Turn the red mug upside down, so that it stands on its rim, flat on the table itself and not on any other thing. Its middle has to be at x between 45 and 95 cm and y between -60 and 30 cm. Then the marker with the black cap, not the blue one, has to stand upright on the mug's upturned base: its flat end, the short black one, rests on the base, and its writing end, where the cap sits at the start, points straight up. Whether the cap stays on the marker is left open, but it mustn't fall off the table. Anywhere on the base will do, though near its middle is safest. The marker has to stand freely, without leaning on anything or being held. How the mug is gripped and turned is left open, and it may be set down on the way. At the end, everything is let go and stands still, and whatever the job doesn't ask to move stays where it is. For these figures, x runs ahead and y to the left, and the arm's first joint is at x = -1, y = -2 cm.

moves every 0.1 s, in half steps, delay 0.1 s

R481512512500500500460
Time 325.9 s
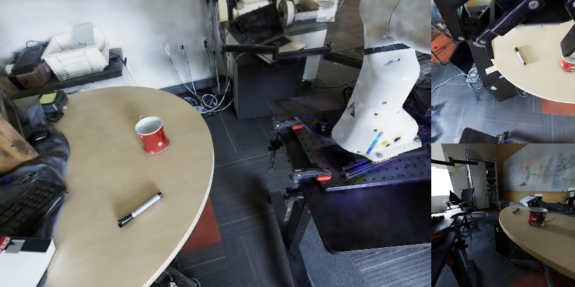C545 R504522367495597476537480409088e626469384

R462526522500500500460
R422550544500504498464
R390570563500506498474
R365588580501512494483
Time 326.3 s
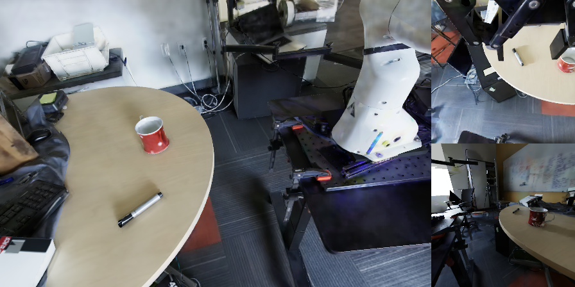C545 R498527371495597476534479408056e620467383

R350596587501516490493
R342598588501526486500
R338600586500532484500
R335600584500540482500
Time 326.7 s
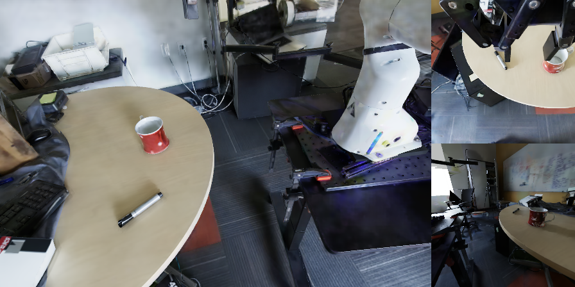C545 R479542383497597477522478405049e599463381

R335602584500546480500
R335606582500552478500
R335610580502554476500
R337616580503558474500
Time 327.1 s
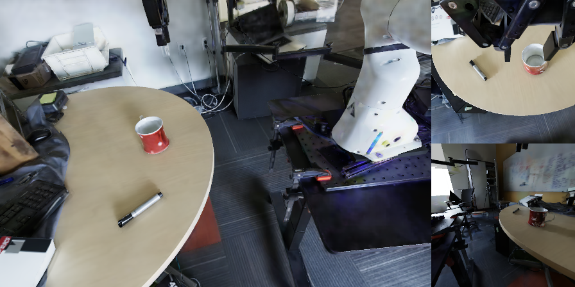C545 R459558395502597476496476403049e570466379

R341620578503562474500
R348628573505568469500
R356632568505572467500
R367638561506578463500
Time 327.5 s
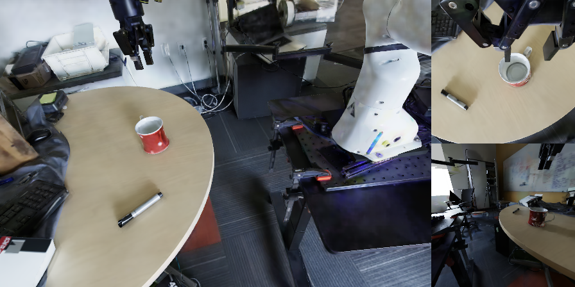C545 R439577405507597477462481410049e543481379

R377644554508584461500
R399636540511574465500
R420628526509564469500
R445600511508542479500
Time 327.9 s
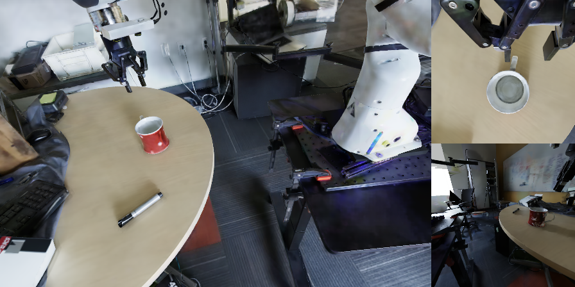C545 R426599412515596477428494431049e524501383

R462574504505528487500
R476542500501514494500
R486522497500508496500
R490504499498506498500
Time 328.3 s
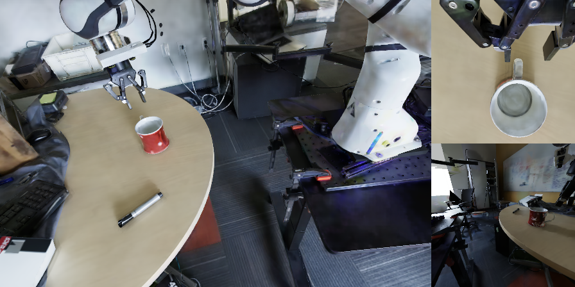C545 R422611412518596478422500438049e518514384

R494496499498506498500
R496492500
R496492500
R498494498
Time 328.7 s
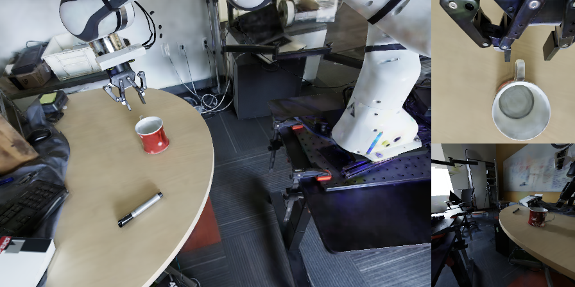C545 R422611412518596478421501439049e518515385

R498494498
R498496500
hold
hold
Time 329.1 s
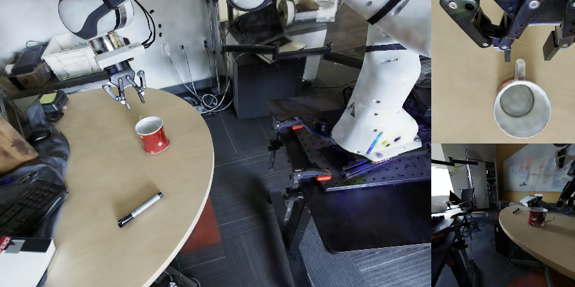C545 R421610412518596477420500440049e518516385

hold
hold
hold
hold
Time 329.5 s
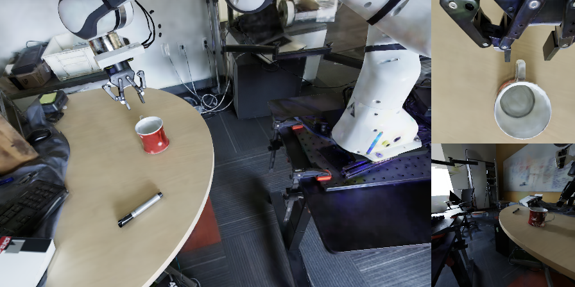C545 R421610412518596477420500440049e518516385

hold
R504520496500500500491
R505540491500502500491
R509564487500504500493
R510584483500506502500
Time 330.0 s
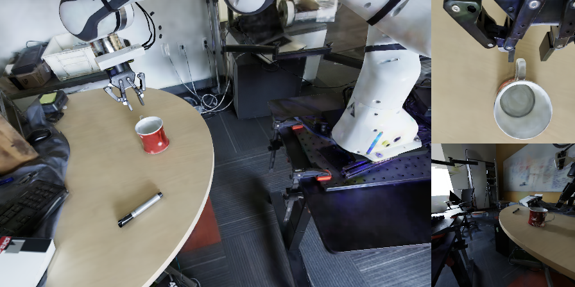C545 R422613412519595476420501441040e517518385

R508580483502506504500
R508570481
R506548483
R504532483
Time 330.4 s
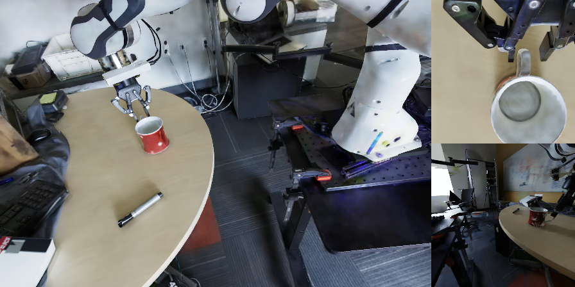C545 R423624410519595476418501442040e516520384

R503520488
R503516490
R501512490
R501508492
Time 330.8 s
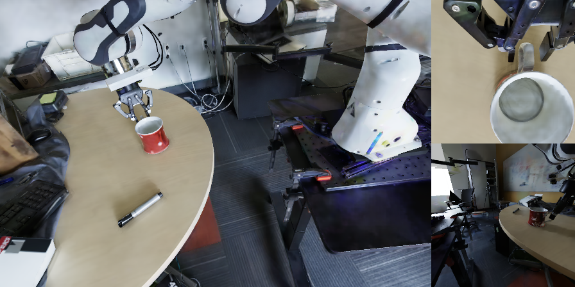C545 R424627409518595476418501443040e516520383

R501506492
R501506492
R501506492
R503504492
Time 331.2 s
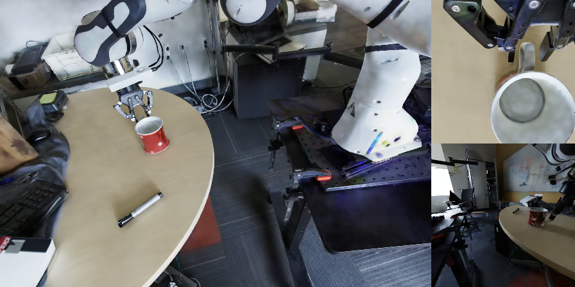C545 R423628409517596476418501443040e516520383

R503498492
R506492495
R504488498
R504490500
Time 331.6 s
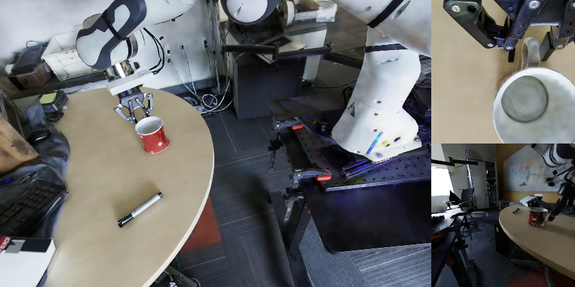C545 R423628408517596476418500443040e516519382

R502494502
hold
R502504502
R500504502
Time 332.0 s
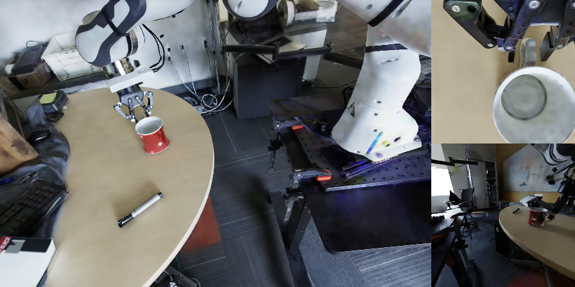C545 R424627408516596476418500443040e517518382

R500504502
R498502504
R498502504
R498502504
R498502504
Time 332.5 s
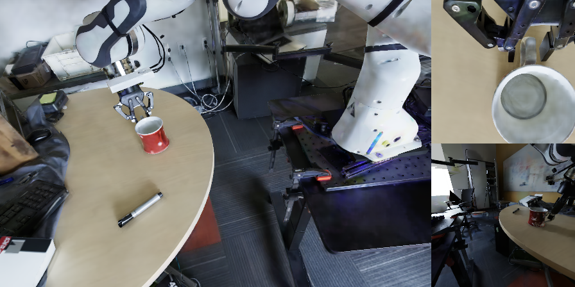C545 R424627408516596476418500443040e517518382

R498502504
R498502504
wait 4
R498502502500500500461
R498502502500500500461
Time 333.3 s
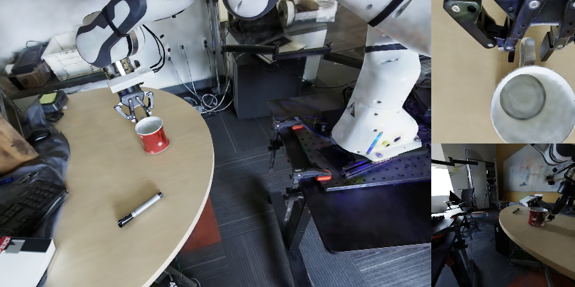C545 R424627408517596476418500443036e517518382

R496502500500500500464
R496502500500500500474
R496502500500498500483
R498502500500500500487
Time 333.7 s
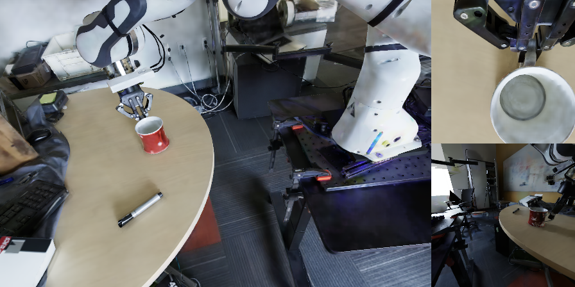C545 R424627408517596476418500443013e516518383

R498502500500500500487
R498502500498500498487
hold
hold
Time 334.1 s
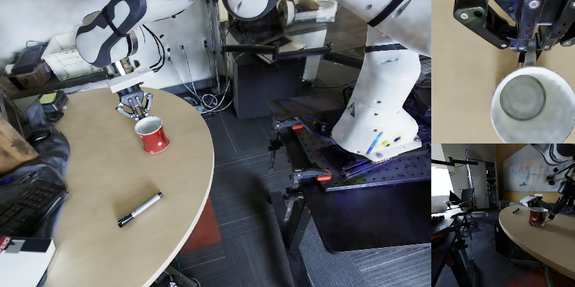C545 R424627409517596476418500442013e516519383

hold
hold
hold
hold
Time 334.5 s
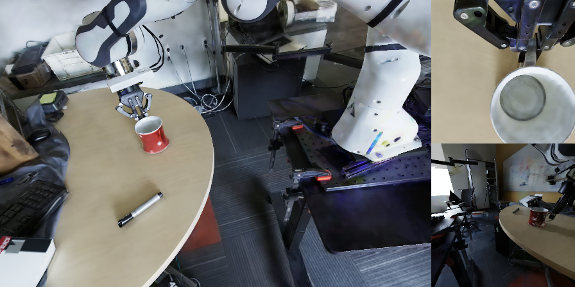C545 R423627409517596476418500442013e516519383

R502502498
R502500498
R504488498502502502490
R506476499504504504490
R514456503513512509490
R523436506521520514490
R541414504536532519490
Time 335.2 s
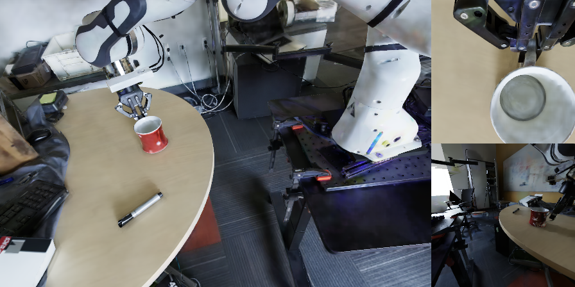C545 R422626410513597479417499445013e518516380

R560396500545540524490
R581386490559548526490
R603382482567552528490
R614390471575554527490
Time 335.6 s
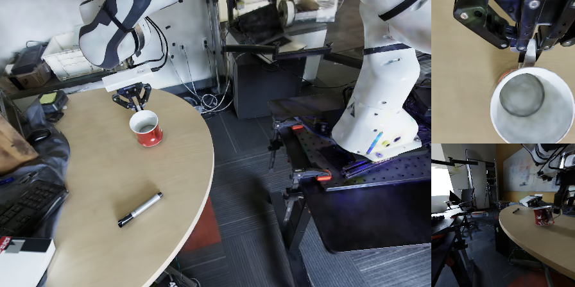C545 R424615414500600508407503463014e525502365

R617404462579554526490
R611424459583548524490
R595442465585544522490
R574458475590538517490
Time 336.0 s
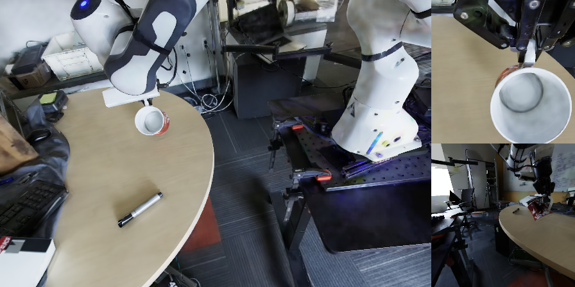C545 R438604406498587549401505489013e538497338

R553470489594532513490
R536478498593526509490
R522480504591520507490
R509478507579514504490
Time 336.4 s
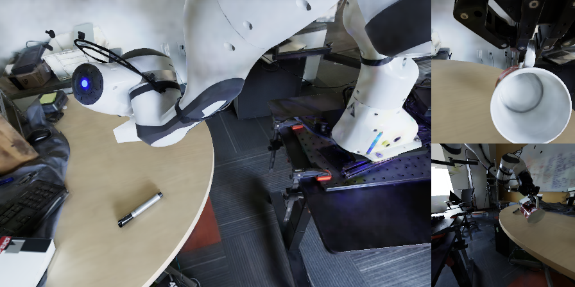C545 R447606400506560580400504504013e545513316

R501476506569510503490
R495478507551506503490
R492480505539506504490
R492484505524504504490
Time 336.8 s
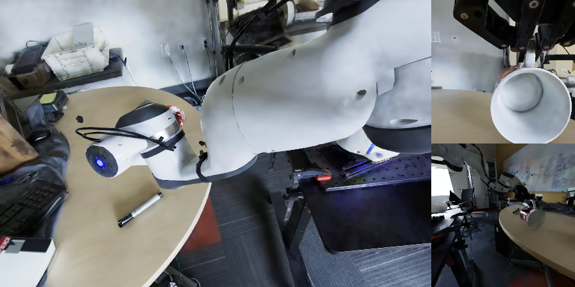C545 R448610399508535593400502508013e546532308

R494488505514504503490
R498492502506504503490
R500494504
R500492504
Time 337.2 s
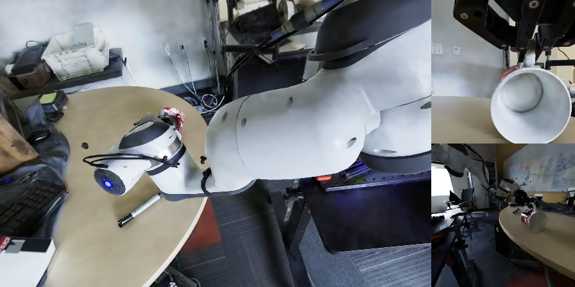C545 R447613400508528596400502508013e545540308

R500496502
R500500502
R500504500e487478511
R500506500e487476511
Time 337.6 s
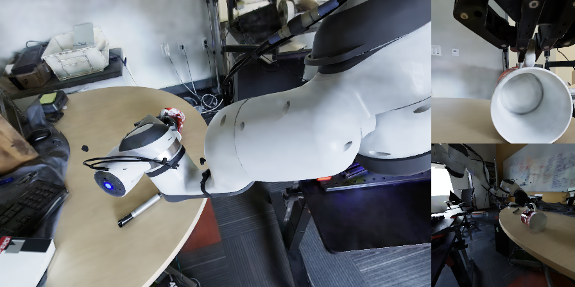C545 R447613400509527596400501509013e545541308

R500508498494502503490
R502508496492504503490
R503508494490504503490
R503508492490504503490
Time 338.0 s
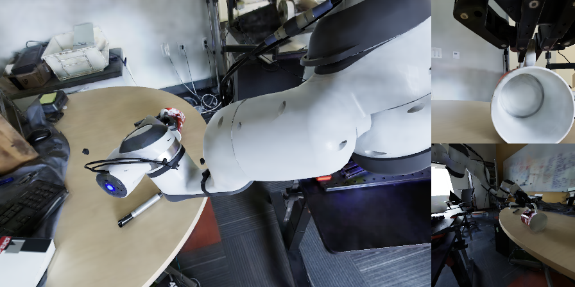C545 R447613401509525596400502509013e544541308

R503508490490504505490
R503508490490504505490
R503508490490504503490
R503508490490502503490
R503508490490502503490
R503508490490502503514
R503508490488502503508
R503508490482502504508
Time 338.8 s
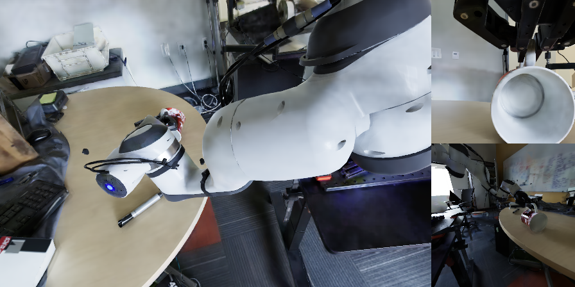C545 R447614401509525596400501509022e544540309

R501500494478504504500
R502490498468504505500
R506488499460504506500
R510490501450504505500
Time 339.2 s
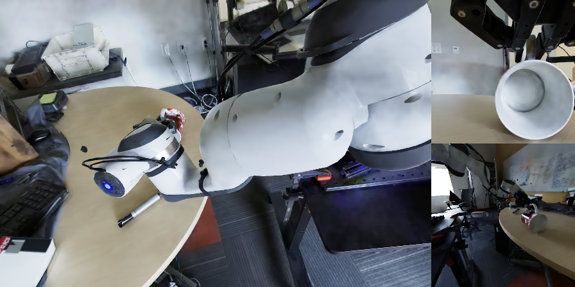C545 R445615400508533594400499508021e543536310

R516492498442504502500
R520494496430502503500
R522496494422502502500
R523496492412500503500
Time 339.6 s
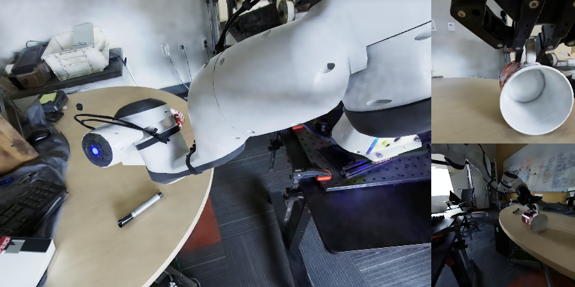C545 R444615400507556583400498509021e541522316

R525496489406500503500
R527496485400500506500
R526494481398498506500
R526492477398496508500
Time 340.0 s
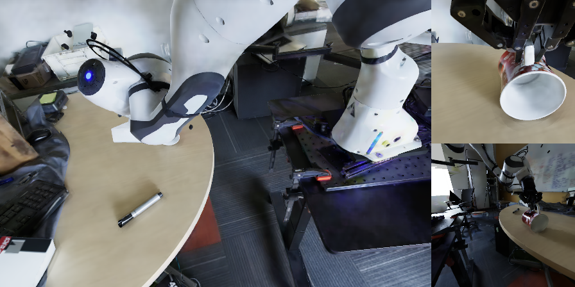C545 R444616401506585553401500512021e538503332

R524488476400496510500
R524486476403496512500
R524488478405496511500
R528492479411494511500
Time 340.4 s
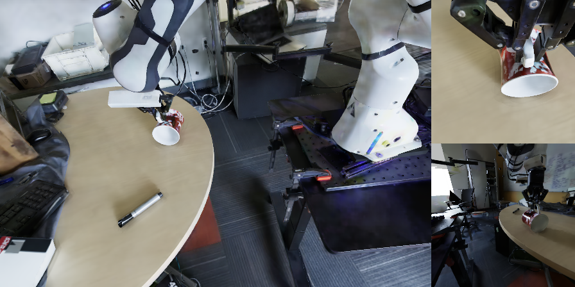C545 R443615399501600507401500512021e536488355

R528496479412494509500
R524498480420494508500
R518502480428496507500
R514506481438496506500
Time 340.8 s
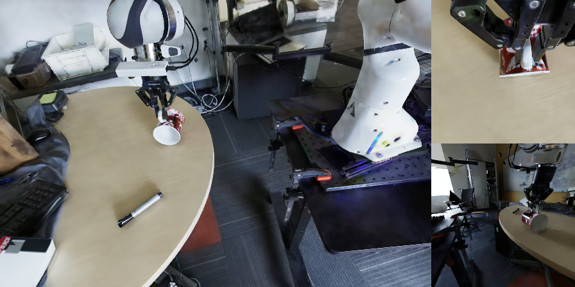C545 R445613398496594466401500512021e536485373

R512510481446496505500
R511518485456496502500
R509524487464496502500
R509528491474496501500
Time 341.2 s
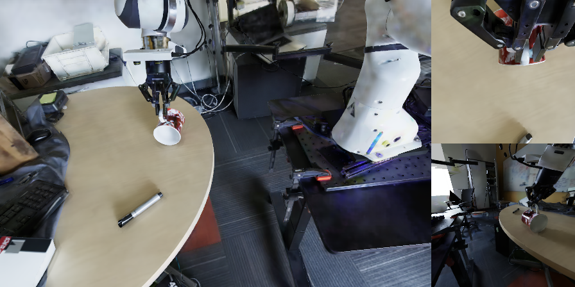C545 R446610397493583444401499511021e535487382

R509528491480498500500
R509528491488498499500
R511526493492498499500
R511526493494498499500
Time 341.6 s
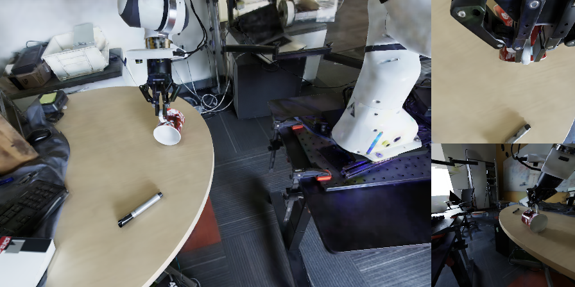C545 R445610397493579439401499510021e533489385

R513524493
R514524497
R510518501
R508508503
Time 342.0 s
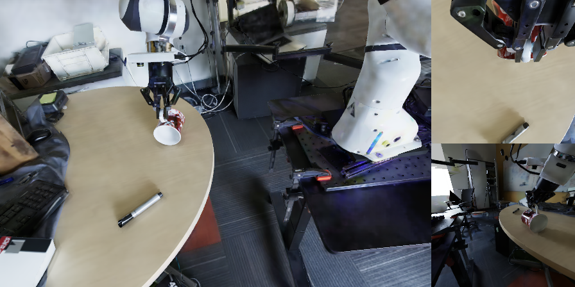C545 R446614395493577437400499510021e532491385

R504500504
R500494504
R500494500
R500496498
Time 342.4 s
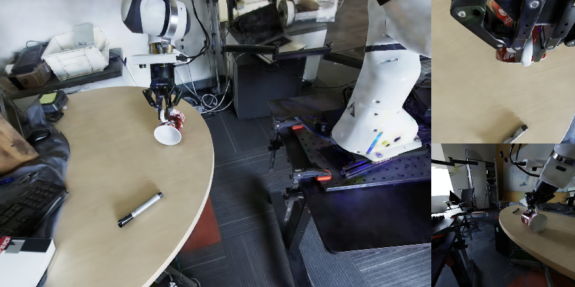C545 R447614396494577437400500510021e532491385

R500498496
R502498496
hold
hold
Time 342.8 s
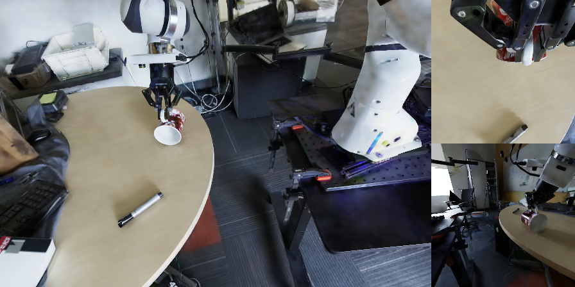C545 R447614396494577437400500509021e532491384

hold
hold
R502498500500502498479
R502498500500502498479
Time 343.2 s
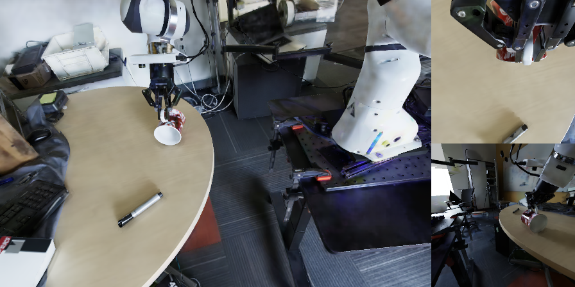C545 R447614396494578437400500509018e532491384

R502498500500502498482
R502498500500502498487
R502498500500502498487
R502498500500502498487
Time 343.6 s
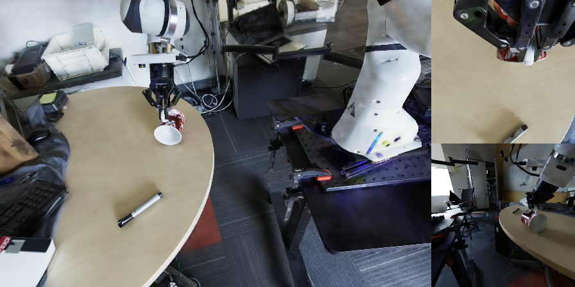C545 R447614396494578437400500509014e532491384

hold
hold
hold
hold
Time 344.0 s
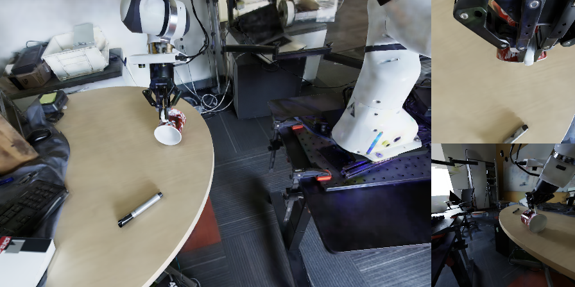C545 R447614396494578437401500510014e532491384

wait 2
R502502498502500500490
R502508496504500500490
R501508490510500499490
R498508484516498500490
R498508476526498499490
R497508470534498499490
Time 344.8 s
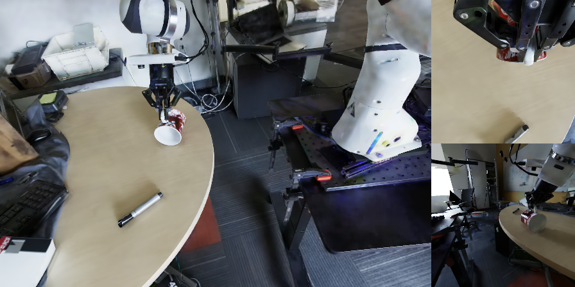C545 R446614395494580440401500511014e533490381

R498510464542498496490
R498512460548498495490
R499516454554498495490
R499518452560498496490
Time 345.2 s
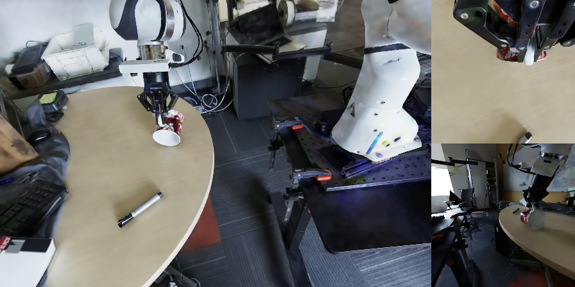C545 R445614388496590457401501511014e536486372

R501524448564498496490
R501528448568498495490
R499534450570496495490
R496538454570496495490
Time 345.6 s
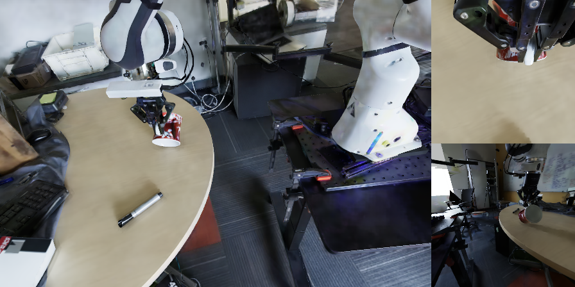C545 R446616378501599488401502511014e539485357

R486542463572496497490
R479546470574496497490
R473550474576496499490
R468554477576494497490
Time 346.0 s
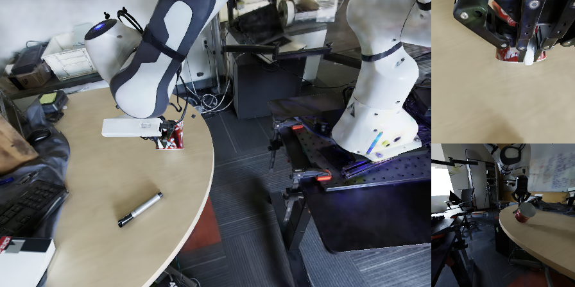C545 R448621370505598520401502512014e542491340

R464556483574494497490
R463558488574494495490
R461556494568494493490
R462554498564492494490e482650423
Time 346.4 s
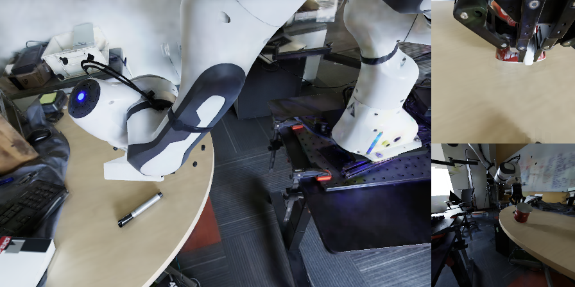C545 R449628365507586550401501513014e543505323

R462548502556492495490
R464544504550492495490
R464536504540492496490
R466530501534492495490
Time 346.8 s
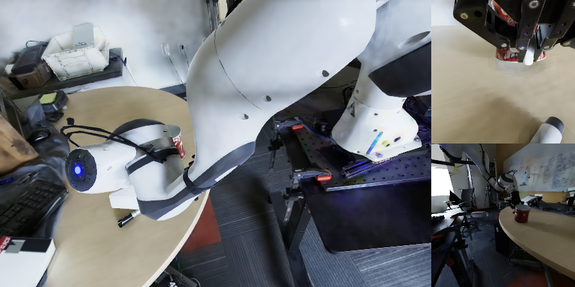C545 R448634365509572569401500513014e542519315

R470524501528492495490
R472518501522492496490
R474512501516492496490
R478510498510492497490
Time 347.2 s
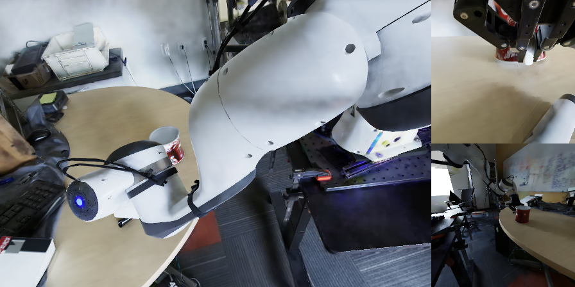C545 R446636365510566575401499513014e541527313

R480508498508492497490
R482506498506492495490
R484506498506492495490
R486508497506494495490
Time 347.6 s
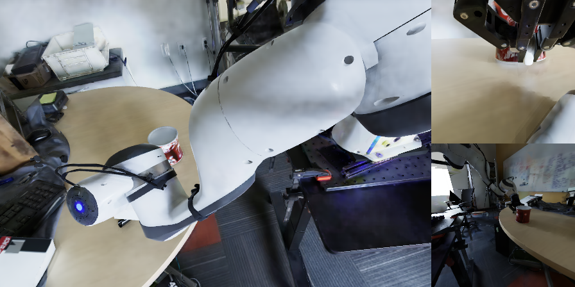C545 R445636365509564576401499512014e541529313

R490506499504494496490
R492506501
R494504503
hold
